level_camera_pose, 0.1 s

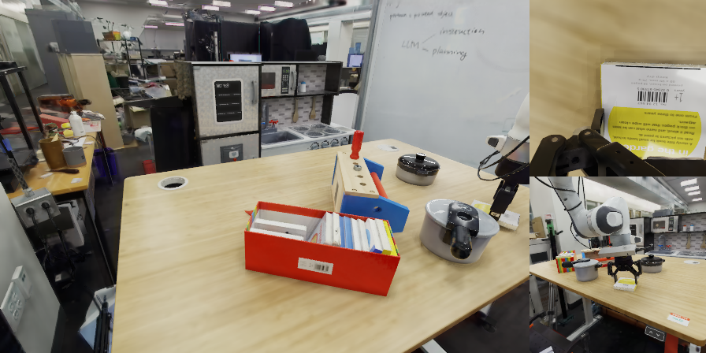R 627 384 567, 6 100 4, -72 7 -69, 89. Camera 392, 1 45 89, 100 -2 0
R657596392506600504428507431089

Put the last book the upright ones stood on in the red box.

R658597391498600499429498430089
